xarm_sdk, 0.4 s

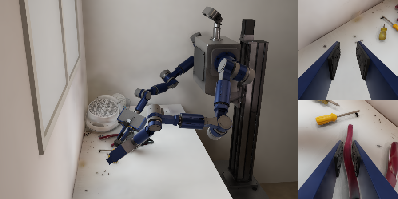R 553 134 26, 56 51 -66, 77 -61 18, 16. L 590 526 131, 55 -46 -70, -63 -78 0, 26. Camera 557 1775 858, -10 -93 -34, -99 10 0
right.set_servo_cartesian([552.8, 133.5, 25.5, 164.5, -47.0, 63.0])
right.set_gripper_position(155)
left.set_servo_cartesian([590.4, 526.4, 131.3, 179.7, -45.9, -39.0])
left.set_gripper_position(261)

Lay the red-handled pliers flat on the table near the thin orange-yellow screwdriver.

right.set_servo_cartesian([552.4, 134.6, 20.3, 165.0, -47.0, 62.4])
right.set_gripper_position(0)
left.set_servo_cartesian([589.4, 524.8, 129.5, 179.7, -45.8, -39.0])
left.set_gripper_position(255)
